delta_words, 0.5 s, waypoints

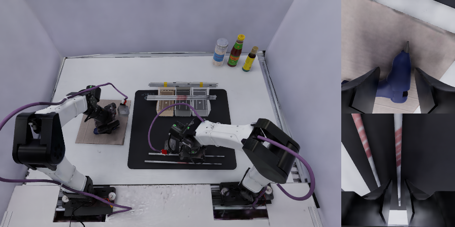R 103 840 252, 1 100 -2, 6 1 100, 19. L -301 835 391, 32 94 9, 31 -1 -95, 53. Camera 857, -2 88 48, 100 2 0

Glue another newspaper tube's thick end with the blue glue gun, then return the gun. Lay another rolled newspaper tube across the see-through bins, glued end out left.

R tipaway 0 close 1 L down 2 near 3 tipaway 0 open 1
